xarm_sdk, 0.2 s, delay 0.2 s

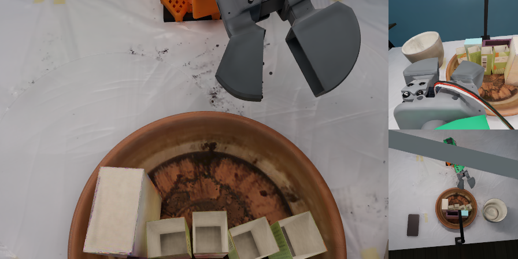R 231 61 141, 89 28 -36, 20 -95 -24, 37. Camera 363 -8 359, -42 -1 -91, 4 100 -3
arm.set_servo_cartesian([231.2, 61.0, 141.4, -145.9, -64.6, -19.3])
arm.set_gripper_position(257)

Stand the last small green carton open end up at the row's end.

arm.set_servo_cartesian([225.6, 61.5, 152.4, -145.3, -62.3, -20.2])
arm.set_gripper_position(263)
